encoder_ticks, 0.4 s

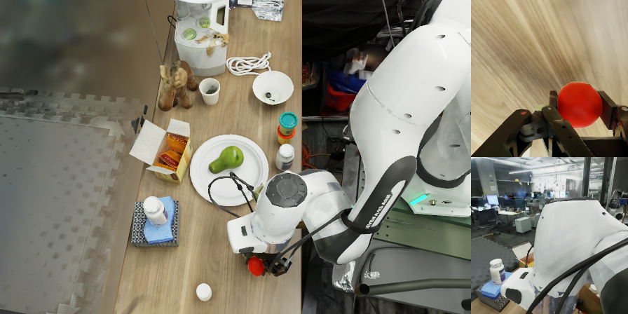R joints 17 17 22 -142 3 167 -37, 388 351 46, 6 20 -98, -95 32 1, 40. Camera 387 543 1000, 12 -43 -89, -97 -26 0
2247,2246,2299,436,2083,3949,1630,40

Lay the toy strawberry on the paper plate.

2030,2135,2352,464,2220,3755,1189,0
